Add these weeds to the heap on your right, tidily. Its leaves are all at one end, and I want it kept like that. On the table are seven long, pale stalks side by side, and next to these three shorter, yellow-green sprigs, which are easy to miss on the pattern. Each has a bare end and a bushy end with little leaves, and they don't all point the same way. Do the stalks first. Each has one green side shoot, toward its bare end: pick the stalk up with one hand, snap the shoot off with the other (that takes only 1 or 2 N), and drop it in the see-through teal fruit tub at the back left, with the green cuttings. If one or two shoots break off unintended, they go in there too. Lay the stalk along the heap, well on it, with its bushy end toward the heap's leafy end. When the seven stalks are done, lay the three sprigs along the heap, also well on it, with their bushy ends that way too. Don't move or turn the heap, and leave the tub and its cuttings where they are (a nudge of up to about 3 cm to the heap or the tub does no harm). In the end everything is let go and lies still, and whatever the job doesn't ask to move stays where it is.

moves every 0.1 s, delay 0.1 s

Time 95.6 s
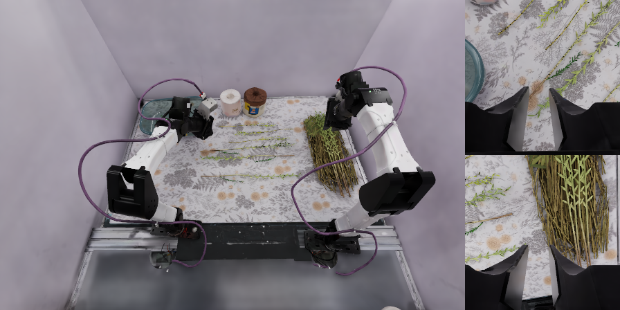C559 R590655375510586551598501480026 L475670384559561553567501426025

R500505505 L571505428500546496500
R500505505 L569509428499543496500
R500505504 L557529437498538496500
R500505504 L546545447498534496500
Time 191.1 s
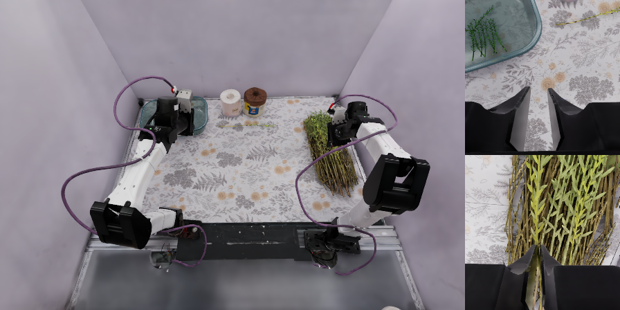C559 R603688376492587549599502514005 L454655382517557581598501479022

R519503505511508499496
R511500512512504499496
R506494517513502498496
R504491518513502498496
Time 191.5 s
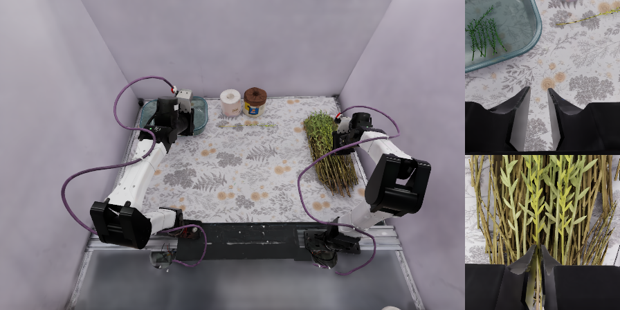C559 R609697372496588548600502505005 L454655382517557581598501479022

R505487517511502498496
R504484516510502499496
R504482515509502499496
R503482513509502499496
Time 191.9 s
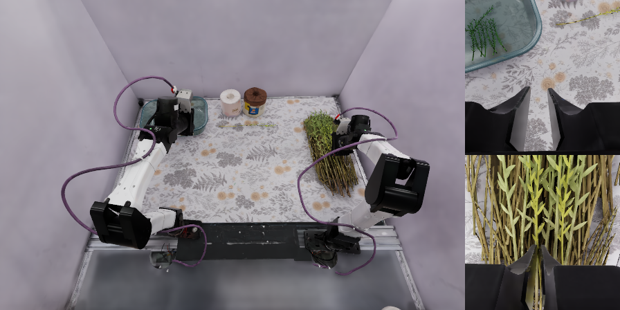C559 R609699373496586551600501505005 L454655382517557581598501479022

R503483512508502499496
R503483512508502499496
R502484510507501499496
R502485508506501500496
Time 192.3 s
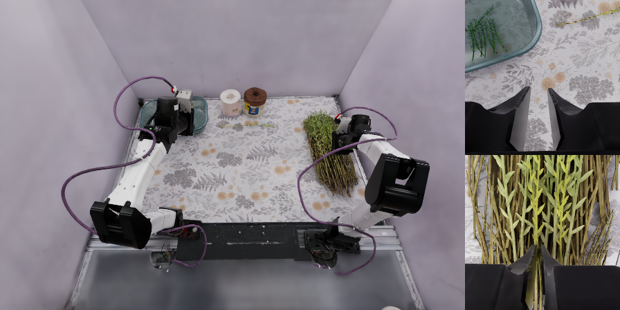C559 R609698374497585553600501505005 L454655382517557581598501479022

R501486506505501500496
R501488504504500499496
R501491503
R501496502
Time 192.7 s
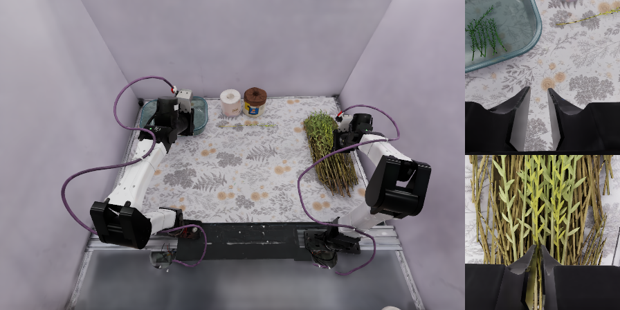C559 R610695376498583556600500503005 L454655382517557581598501479022

hold
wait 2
R500500501500500500525
R500500501500500500525
R500501500499500500522
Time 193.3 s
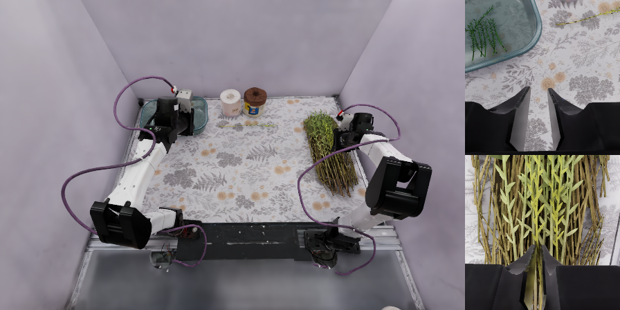C559 R610694376498582557600500503017 L454655382517557581598501479022

hold
hold
R499503498
R499504498
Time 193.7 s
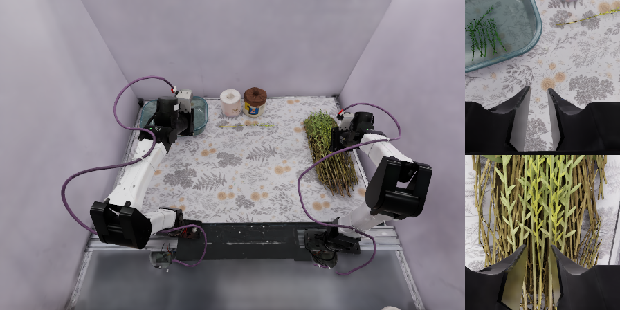C559 R610694377498582558600500503029 L454655382517557581598501479022

R498493498
R497481499
R481472508499504503500
R464467515498507505500
R441477524497517511500
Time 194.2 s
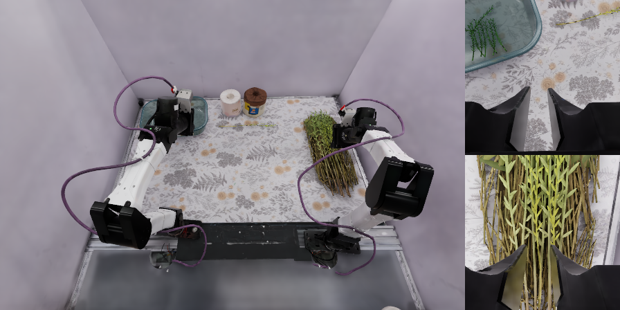C559 R609688379499581559600500502029 L454655382517557581598501479022

R426490528495526517500
R424506529492536523500
R427514528490544527500
R433511529491549528500
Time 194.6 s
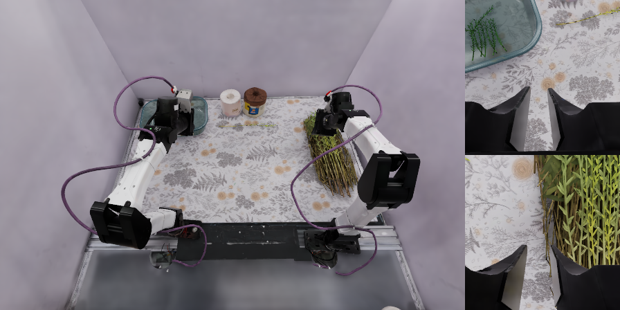C559 R589681389496580559599512490029 L454655382517557581598501479022

R435506531493551528500
R436505531493552528500
R437506530493551528500
R436508530493551528500
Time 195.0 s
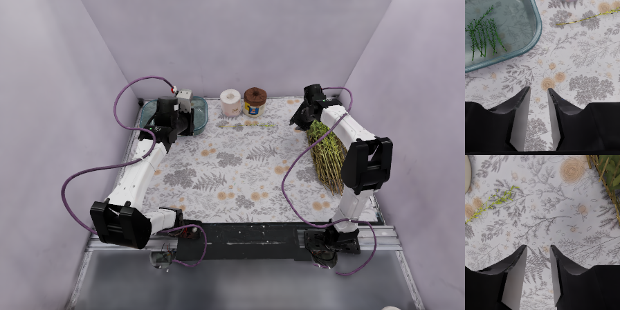C559 R564681402497583556577537448029 L454655382517557581598501479022

R435509530492551527500
R435515531492549526500
R435521531492547524500
R450537525491540519500
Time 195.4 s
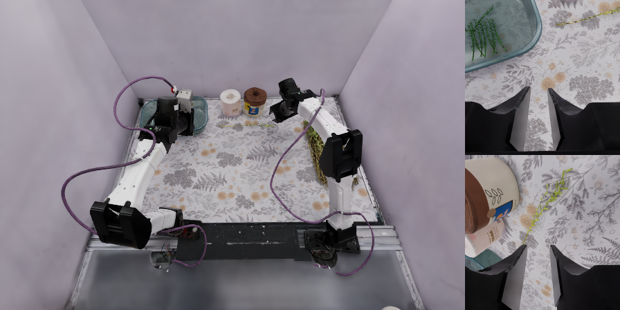C559 R540681415497584554536552422029 L454655382517557581598501479022

R464548520491534515500
R484554511491524508500
R495552508494517504500
R500540506497510500500
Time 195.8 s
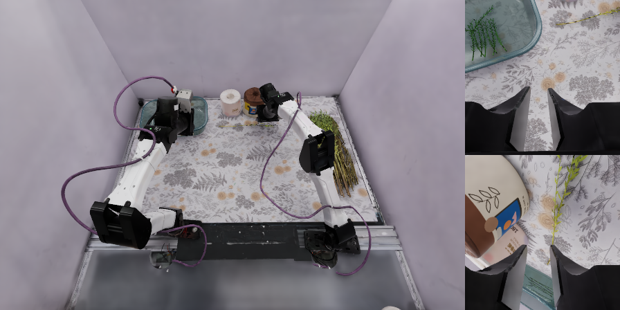C559 R527694423497587549505549413029 L454655382517557581598501479022

R500530506499506499500
R500522504500504498500
R500519501499503498500
R501514499499502498500
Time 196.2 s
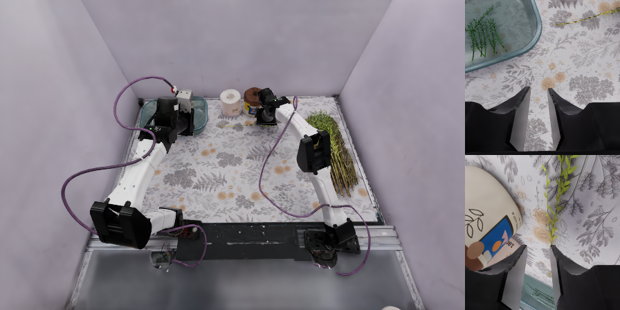C559 R527700424498588548499548412029 L454655382517557581598501479022

R501511498499502498500
R501512498499502497500
R501512497499502497500
R501512497498501497500
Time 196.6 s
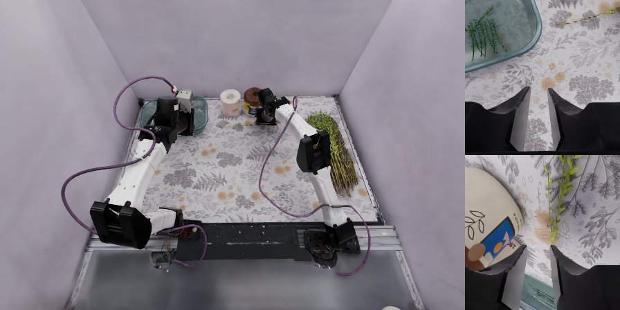C559 R527700425499587549498549413029 L454655382517557581598501479022

R500511496
R500507497
R501502498
hold
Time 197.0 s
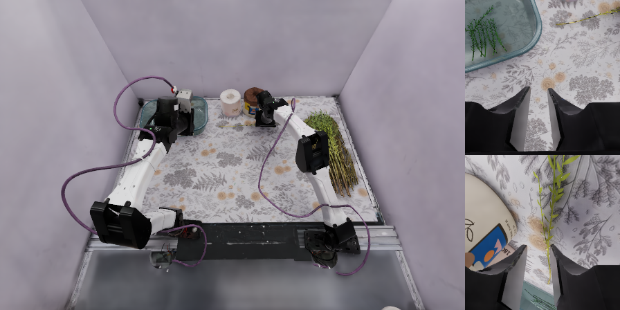C559 R527703424501588548498548412029 L454655382517557581598501479022

hold
hold
hold
hold
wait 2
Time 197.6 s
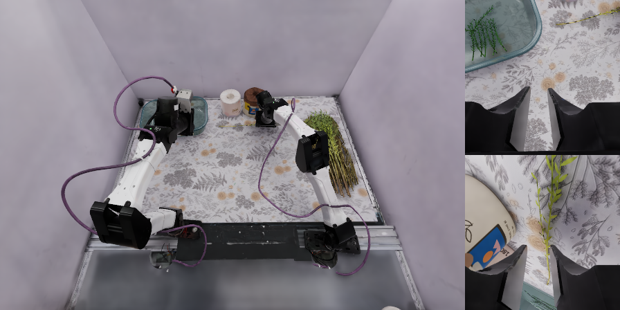C559 R527704424501588547498547412029 L454655382517557581598501479022

R500498501
R500498501
R500498501
R499498501
R499498501
R499498501
R500498501
R499498501
R499505502
R499512502499500500500
R500517502
R499521502498500499500
R500520502
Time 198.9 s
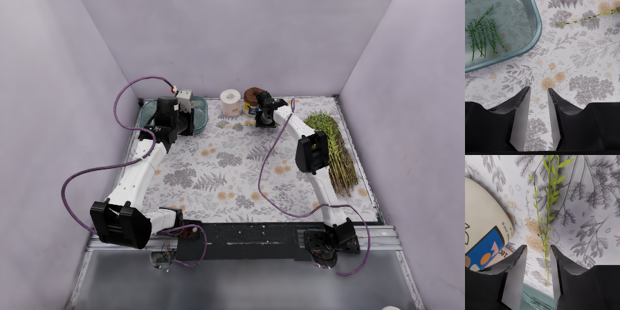C559 R527705424502588547498547412029 L454655382517557581598501479022

R500519502
R500515501
R499512502499500500500
R499512501
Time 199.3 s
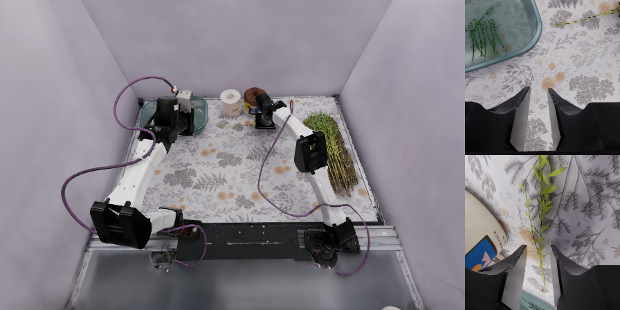C559 R527708424502589546499546411029 L454655382517557581598501479022

R500512501
R500511500
R500511499
R501511499
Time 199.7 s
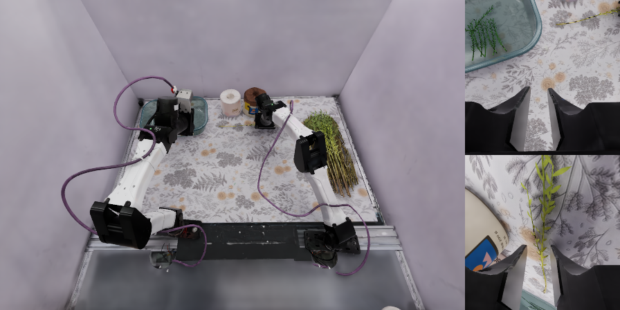C559 R527708425502589546498546411029 L454655382517557581598501479022

R501511499
R501511499
R501511498
R501511498
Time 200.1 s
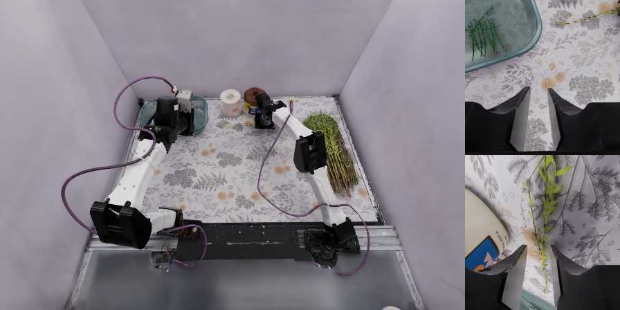C559 R527708425502589546498546411029 L454655382517557581598501479022

R502511497
R502510496
R502510496497500499500
R502510495497500499500
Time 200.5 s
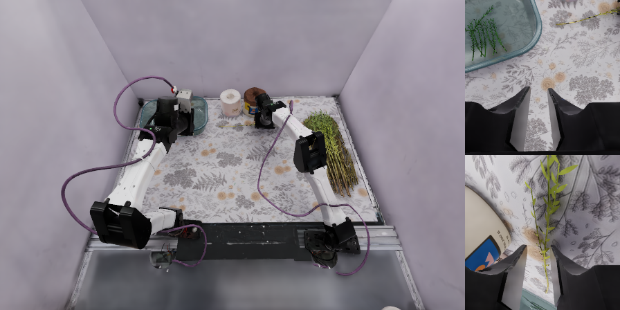C559 R526708426501588547498547412029 L454655382517557581598501479022

R502510495497500499500
R502510495497500499472
R502510495497500499471
R502508495497500499481
R502505496498500499495
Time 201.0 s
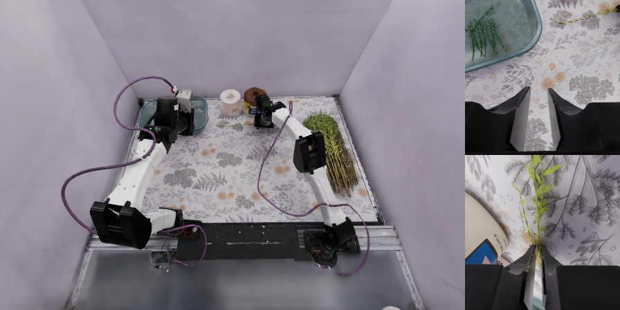C559 R527710425501589546498546411006 L454655382517557581598501479022

R502505496498500499495
R501504497498500499495
R503493493
R505481490
R509459481498497499495
R513437473497494498495
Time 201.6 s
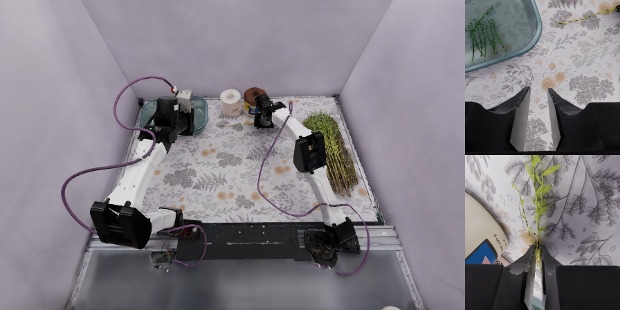C559 R527710425501589546498546411006 L454655382517557581598501479022

R524416462494482495495
R531396459495471494495
R547394460497460495495
R561401459498453495495
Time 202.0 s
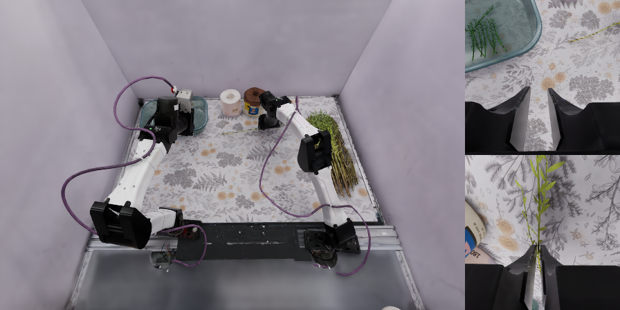C559 R533701413502594533515532407006 L454655382517557581598501479022

R569425454496448494495
R569448452494444492495
R565466451492442492495
R563472452492441492495
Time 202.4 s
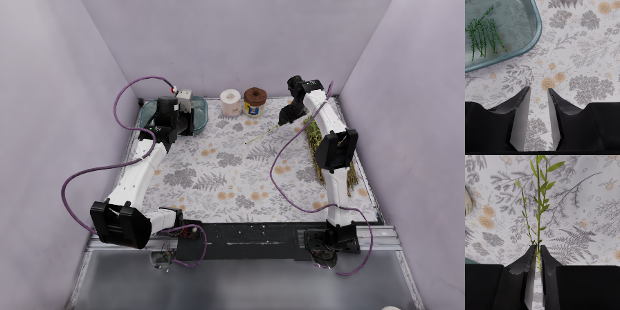C559 R556686404495597523553522418006 L454655382517557581598501479022

R565469454494440493495
R568469456495440493495
R571474458495444493495
R573476460496447493495
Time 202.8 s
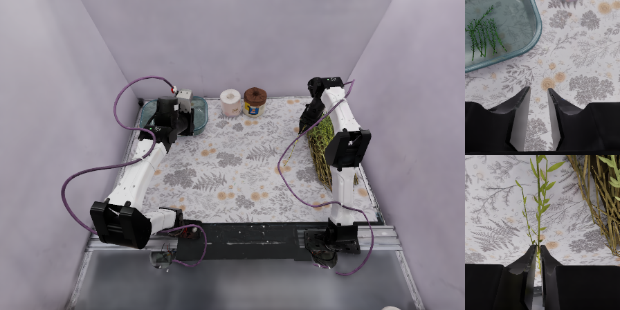C559 R574685392494600507585509447006 L454655382517557581598501479022

R567486470498455494495
R563490481501461494495
R547495501506471496495
R534502517509479496495
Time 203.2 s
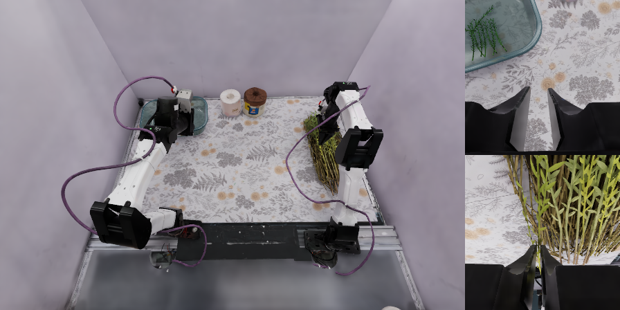C559 R596690380496599490599502488006 L454655382517557581598501479022

R520505526511486497495
R512511529509491498495
R507508528509495498495
R506500527510497498495
